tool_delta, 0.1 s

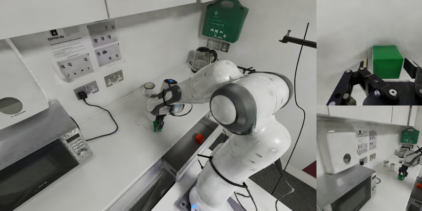R -10 736 621, -21 98 -3, 11 0 -99, 74. Camera 770, 0 67 74, 100 1 0

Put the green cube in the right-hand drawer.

R500500500499501501459
